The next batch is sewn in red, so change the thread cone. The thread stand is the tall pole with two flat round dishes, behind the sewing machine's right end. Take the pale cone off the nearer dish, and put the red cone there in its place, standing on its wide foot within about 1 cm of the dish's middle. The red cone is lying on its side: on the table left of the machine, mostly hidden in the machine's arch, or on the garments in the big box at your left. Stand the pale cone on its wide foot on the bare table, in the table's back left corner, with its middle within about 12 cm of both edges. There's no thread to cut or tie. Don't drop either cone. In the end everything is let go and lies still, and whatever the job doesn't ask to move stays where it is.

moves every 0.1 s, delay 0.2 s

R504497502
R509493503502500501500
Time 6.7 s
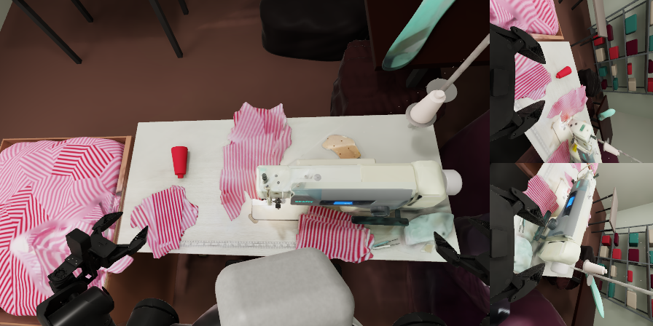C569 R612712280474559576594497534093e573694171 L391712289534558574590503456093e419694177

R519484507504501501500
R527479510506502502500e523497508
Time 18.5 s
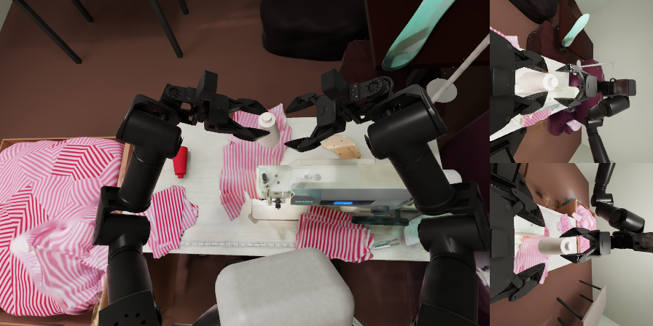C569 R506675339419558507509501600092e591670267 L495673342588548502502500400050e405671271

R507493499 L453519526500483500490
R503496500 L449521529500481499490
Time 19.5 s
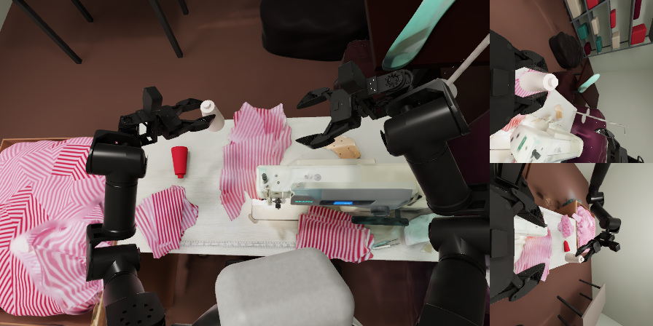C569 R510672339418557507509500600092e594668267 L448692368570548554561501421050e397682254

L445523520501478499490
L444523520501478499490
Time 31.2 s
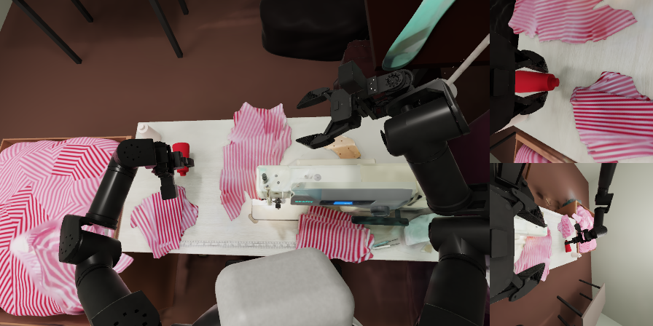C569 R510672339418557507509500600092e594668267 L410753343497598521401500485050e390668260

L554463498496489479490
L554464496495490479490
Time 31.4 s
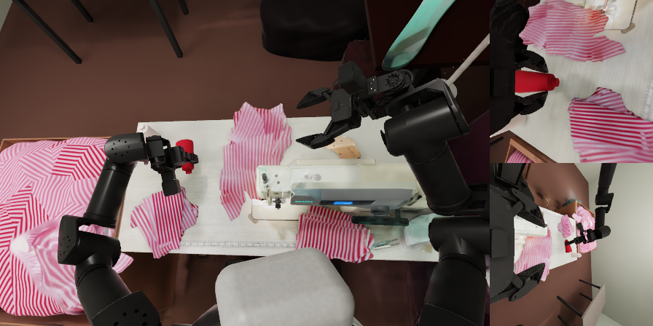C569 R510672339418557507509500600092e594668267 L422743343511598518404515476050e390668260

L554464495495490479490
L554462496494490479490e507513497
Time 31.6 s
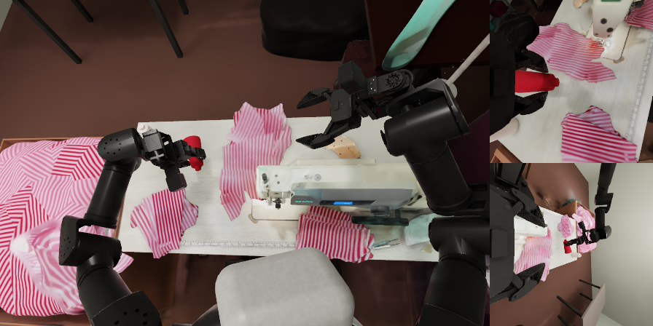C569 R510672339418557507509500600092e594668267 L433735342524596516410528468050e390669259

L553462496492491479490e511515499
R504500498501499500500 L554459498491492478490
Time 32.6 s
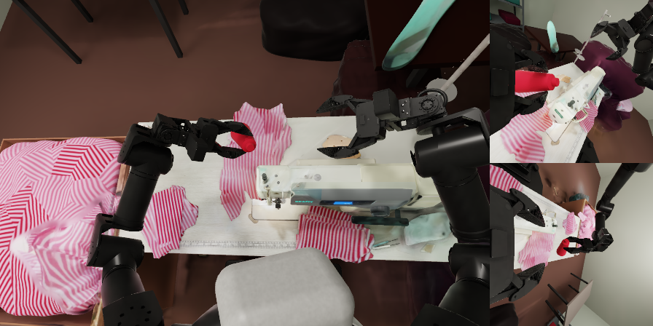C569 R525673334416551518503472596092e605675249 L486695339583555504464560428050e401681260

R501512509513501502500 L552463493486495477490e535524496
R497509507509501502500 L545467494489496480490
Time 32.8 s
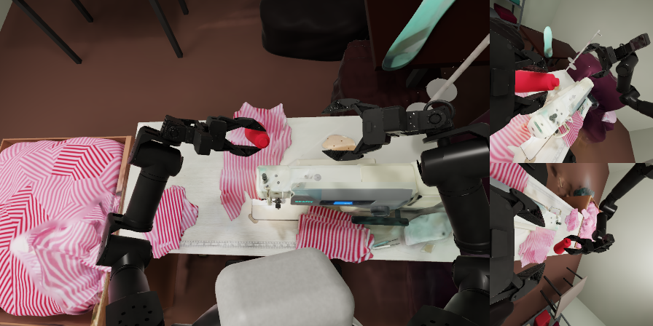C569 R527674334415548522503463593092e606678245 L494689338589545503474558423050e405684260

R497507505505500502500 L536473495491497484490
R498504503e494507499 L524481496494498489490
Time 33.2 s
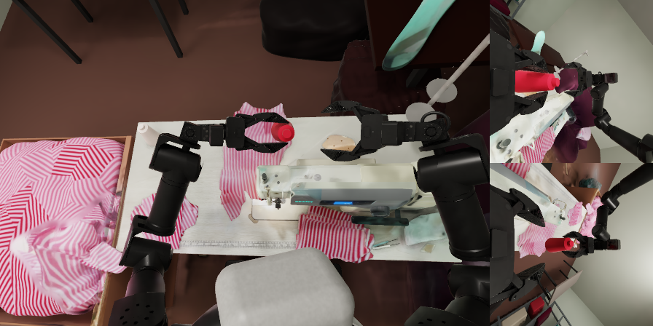C569 R526677337414543527504452588092e604681242 L511677336598522503492550414050e416691258

L503496500
hold
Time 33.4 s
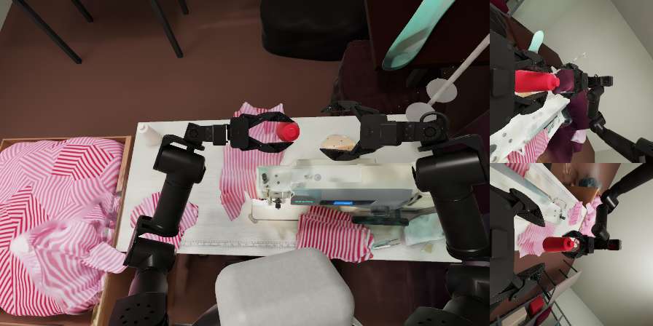C569 R526677337414543528504452588092e603682242 L513675336598518503494548412050e417692258

hold
hold
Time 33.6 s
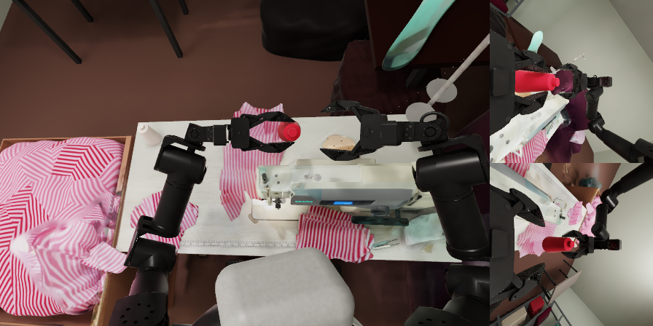C569 R526677337414543528504452588092e603682242 L513675336598517503495548412050e418692258

R496503501
R491506503
R482511506
R475514508
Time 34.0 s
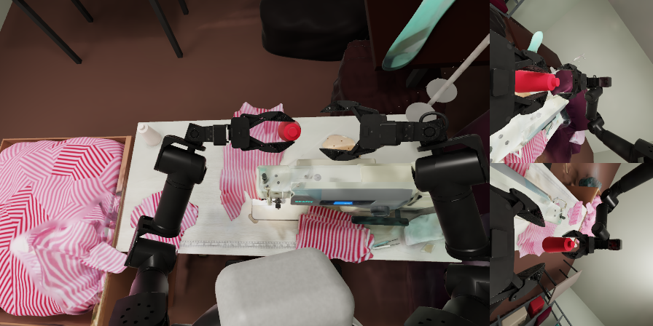C569 R525679337414543528504452588092e602683242 L513675336598517504495548412050e418692258

R472515508
R473514508499500500500
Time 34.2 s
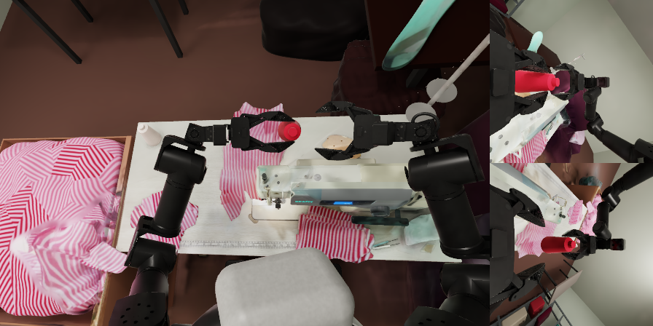C569 R520681339414543528505452588092e600684244 L514675336599517504495548412050e418692258

R476511507
R477509506
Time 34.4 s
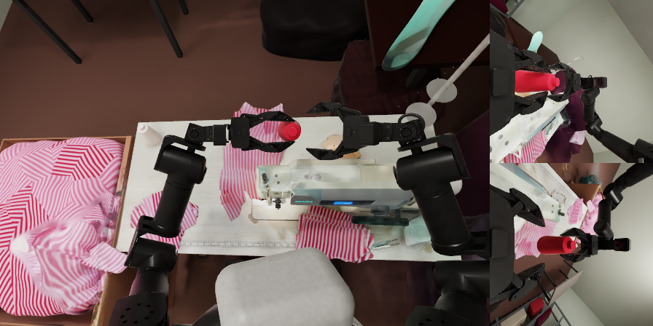C569 R515685341414543528505453588092e597685246 L513675336599517504495548412050e418692258

R483507505
R488505503
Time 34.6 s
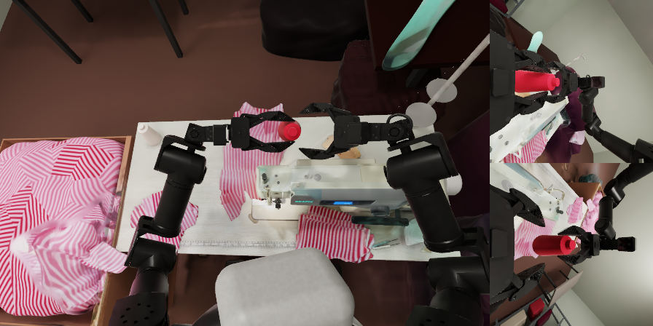C569 R512686342414543528505453588092e596686247 L513675336599517504495548412050e418692258

R495501502500500500460
R498499501501500500460
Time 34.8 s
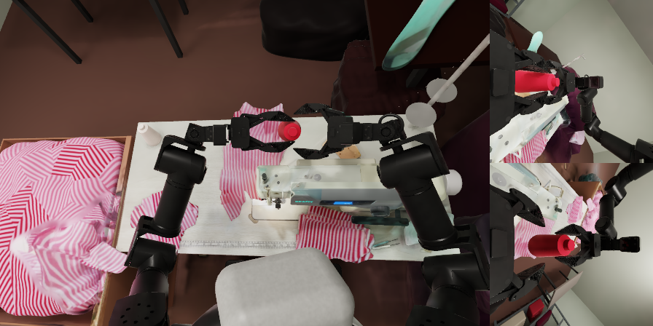C569 R509687342414543528505453588092e594687248 L513675336599517504495548412050e418692258

R499499501501500500460
R499500500500500500460
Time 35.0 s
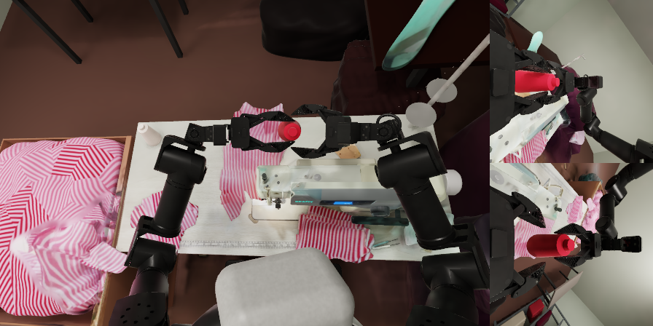C569 R508688343414543528505453588079e594687248 L513675336599517504495548412050e418692258

R499500500500500500460
R499500500500500500460
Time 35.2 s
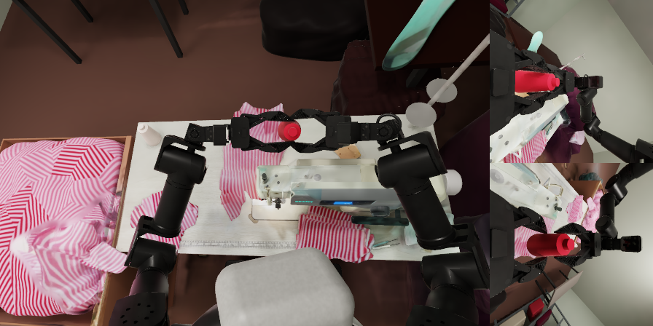C569 R508688343414543528505453588062e594687248 L513675336599517504495548412050e418692258

R499500500500500500460
hold
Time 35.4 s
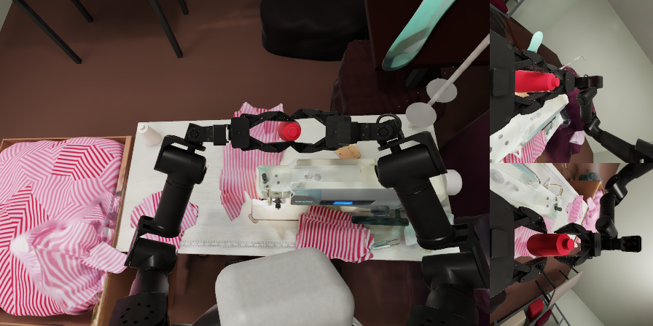C569 R508688343414543528505453588062e594687248 L513675336599517504495548412050e418692258

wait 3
L500500499500500500540
L500500499500500500540
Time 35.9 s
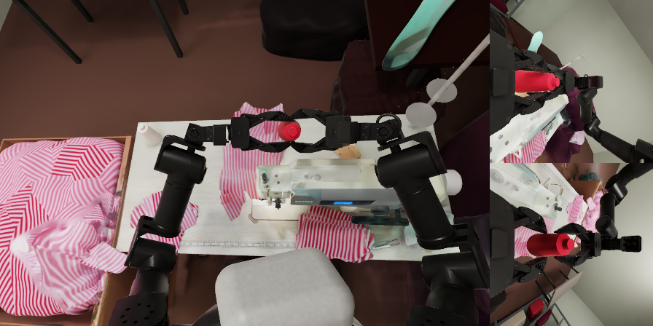C569 R508688343414543528505453588062e594687248 L513675336599517504495548412050e418692258

L500500499500500500539
L500502500500500501523
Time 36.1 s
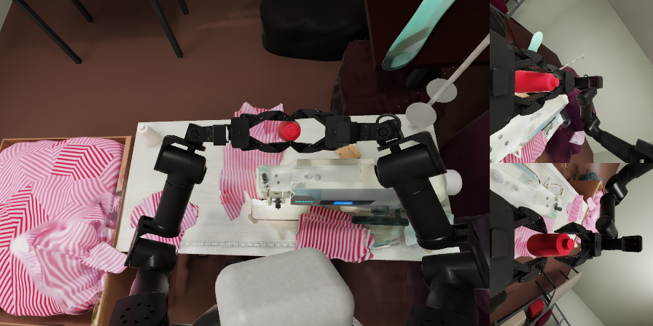C569 R508688343414544528505453588062e594687248 L514674336599516504495548412070e418692258

L500501500500500501509
hold
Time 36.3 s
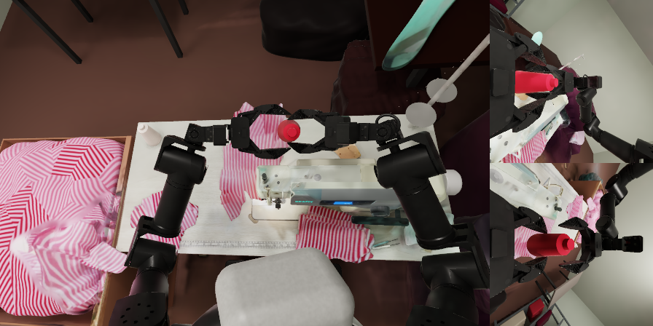C569 R508688343414544528505453588062e594687248 L514675336599516504495548412088e418692258

hold
hold
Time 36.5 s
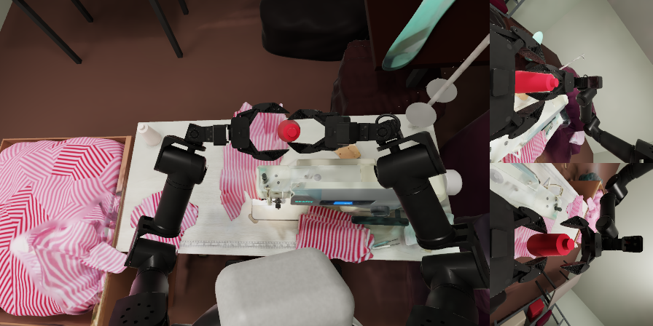C569 R508688343414544528505453588062e594687248 L514675336599517504495548412093e418692258

hold
L496500500
L493500501
R502500500 L483497501
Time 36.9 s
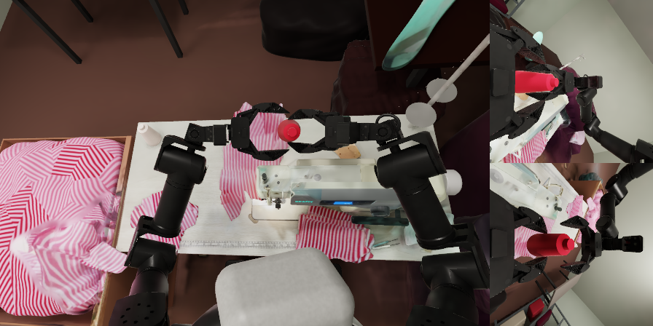C569 R508688343414543528505453588062e594687248 L513675336598517504495548412093e417692258

R503501501500501501490 L475495500
R513503505498505501490 L463495501
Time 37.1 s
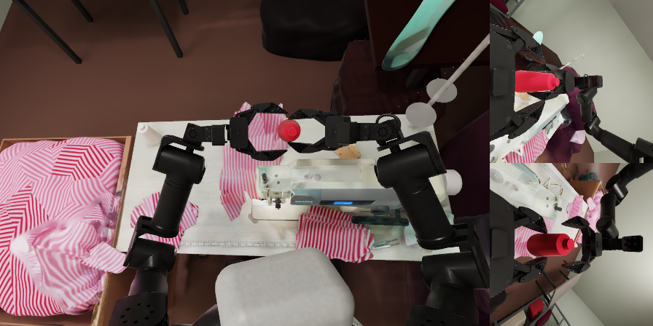C569 R508688343414543528505453588062e594687248 L511674336598517503494548412093e416692258

R521505509497509502490 L456495501
R536506516497514503490 L450496503
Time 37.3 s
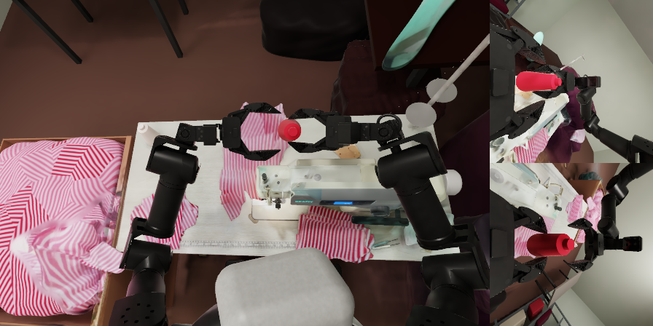C569 R509688344415543530508454588062e594687247 L505673335598517503494548412093e413691256

R545508519496518504490 L449497503
R556511523495522505490 L454499503e488498492
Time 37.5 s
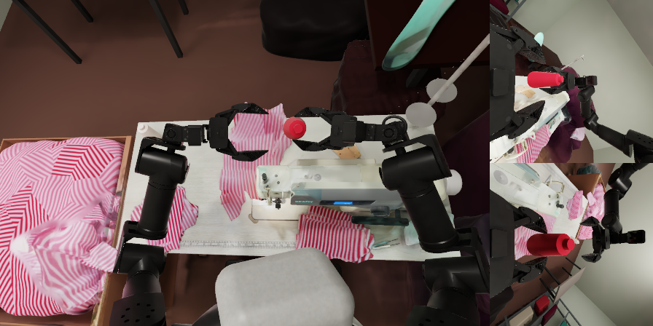C569 R515689347417541537517456588062e595688244 L495672335598517503494548413093e409690255

R559511524494524506490 L461500504e492499494
R563513523494525506490 L473499503
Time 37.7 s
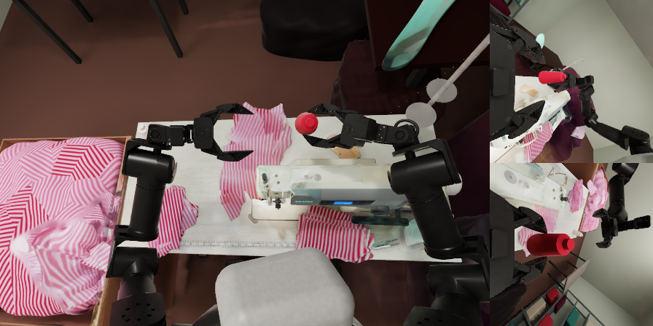C569 R526690352422540548532459586062e597689240 L486672335598518503494548413093e406689254

R563511522495524506490 L482500503
R563512520495524506490e490512487 L491501501
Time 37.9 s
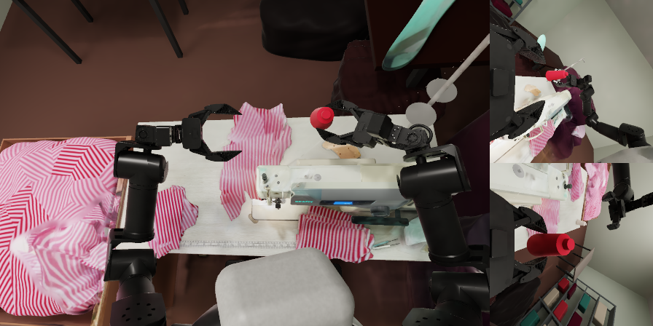C569 R536692356428539557544464582062e597690238 L481672336598518503494548413093e405689253

R564513519495525506490e487512491 L496501501
R563513516496525506490
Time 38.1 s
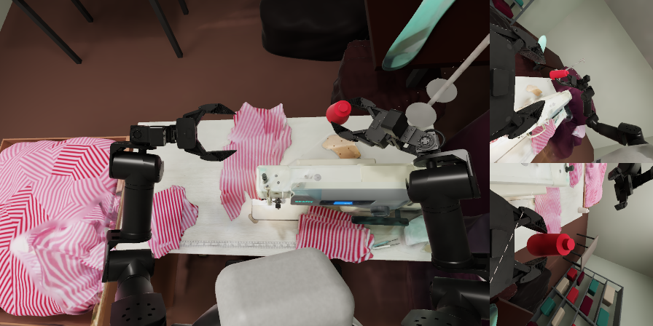C569 R549695360437539567559469574062e597691235 L478672336598518504495548413093e404689253

R564512515496525506490
R562511512495525507490
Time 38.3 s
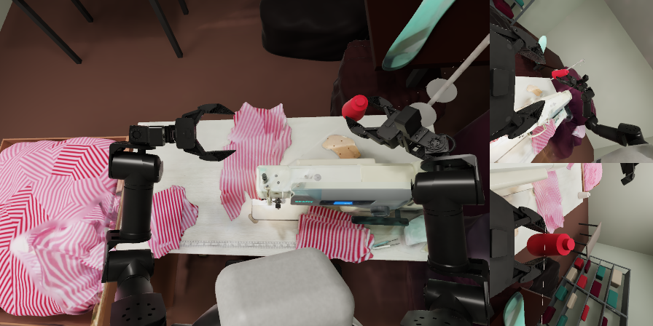C569 R561697364448539576573474563062e594694233 L478672336598518504495548412093e404689253

R561511509494526507490
R559508506494526506490
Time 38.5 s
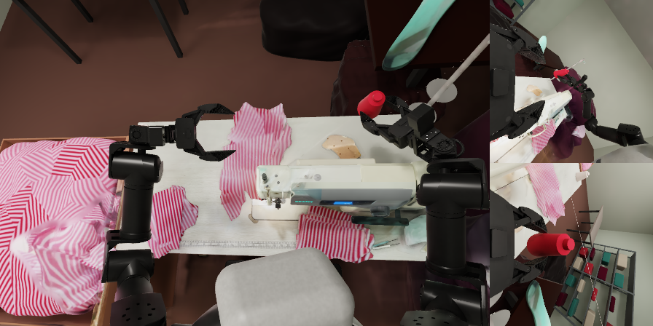C569 R578701368464540584587481546062e591696232 L478672336598517504495548412093e404689253

R557505504494526507490 Le494497499
R555503503494526507490 Le494497499
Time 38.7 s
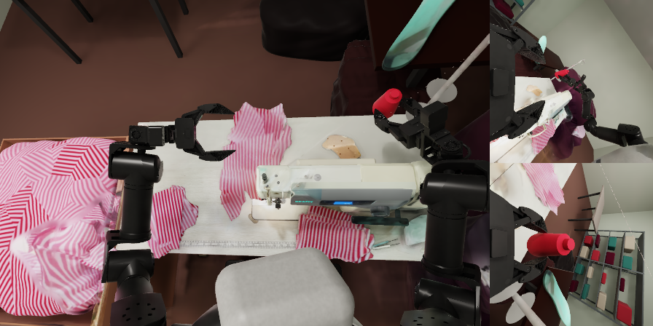C569 R590704369479544587595487529062e589697234 L478672336598517504495548412093e404689253

R553504502493525507490
R545506503494521506490
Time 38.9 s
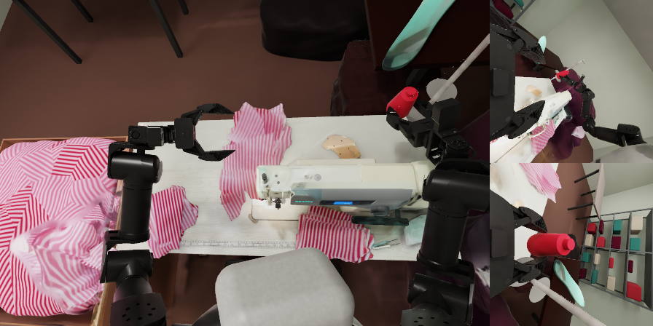C569 R602706369494547588599493511062e586697238 L477672336598517504495548412093e403688252

R538507504496518505490
R526513503497512504490
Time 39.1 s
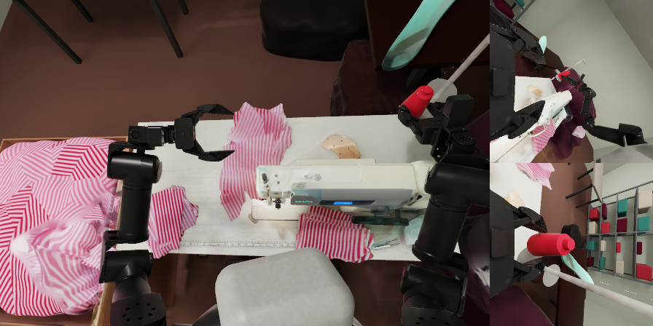C569 R611707369505552585600497495062e583696242 L477672336598517504495548412093e403688252

R518516503498508502490
R511517503499504501490
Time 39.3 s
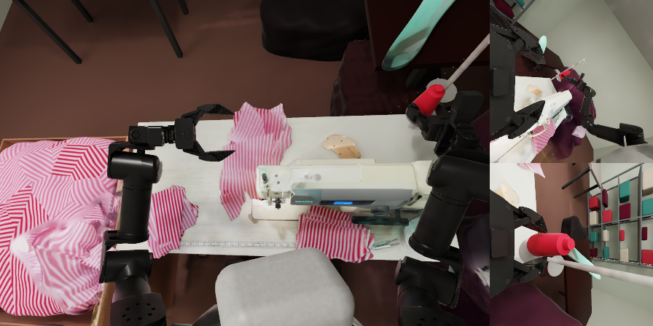C569 R617710370512554583599500486062e581695246 L478672336598517504495548412093e403688252

R505515503
R502511502
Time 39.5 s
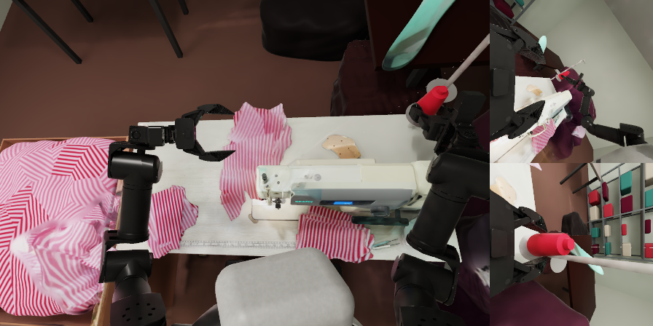C569 R620713371514555582598501482062e580695246 L478672336598517504495548412093e403688252

R501509500
R500504500e506500496
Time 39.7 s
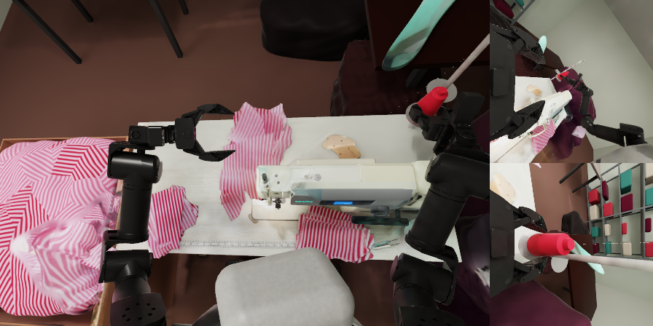C569 R620715371514555583598501482062e579696246 L478672336598517504495548412093e403688252

Re507499496
R502501499
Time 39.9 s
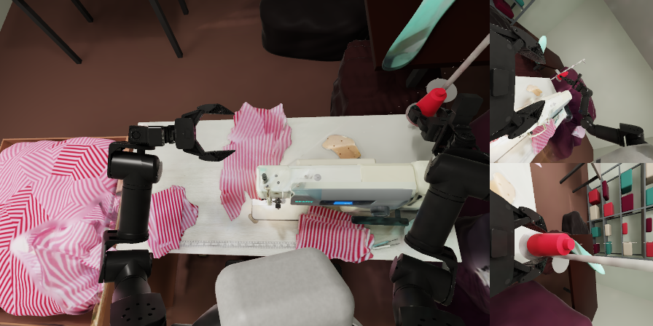C569 R620716371514555583598502482062e580696246 L478672336598517504495548412093e403688252

hold
hold
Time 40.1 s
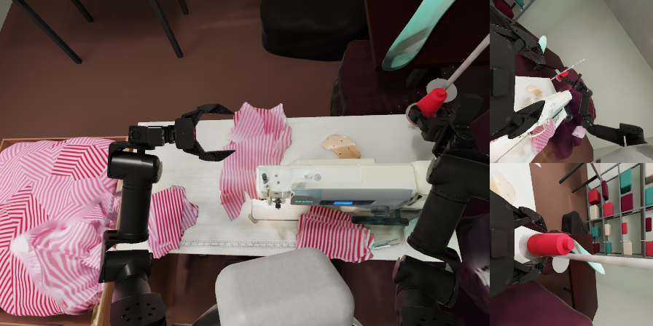C569 R620716371514555583598501482062e581695245 L478672336598517504495548412093e403688252

hold
hold
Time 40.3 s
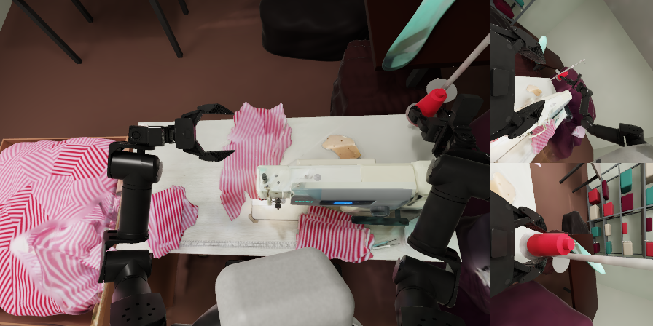C569 R620716371514555582598501482062e581696245 L478672336598517504495548412093e403688252

hold
R500501500
R500503500
R500503500
R500504500
R499504501
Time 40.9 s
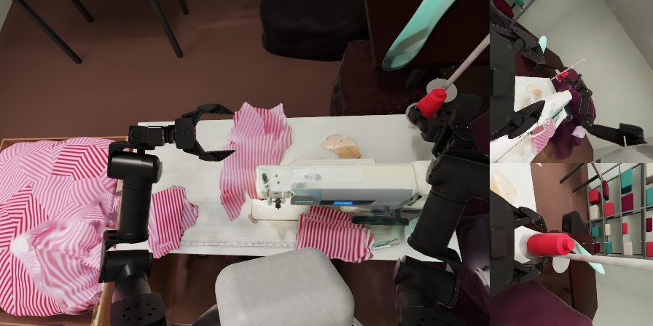C569 R620717371514555582598501482062e581696245 L478672336598517504495548412093e403688252

R499503500
R499502500e505499497
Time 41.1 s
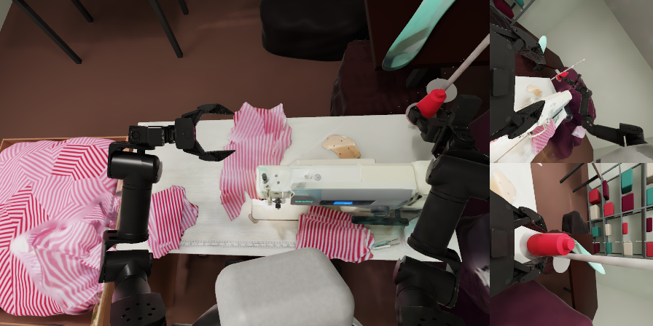C569 R621717371514555582598501482062e581696245 L478672336598517504495548412093e403688252

Re505499497
hold
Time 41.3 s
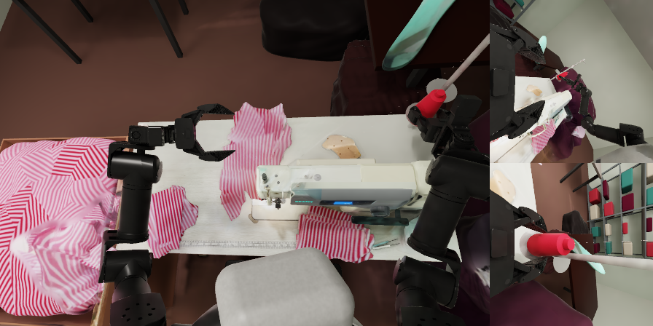C569 R620718371514554583598501482062e581696245 L478672336598517504495548412093e403688252

hold
hold
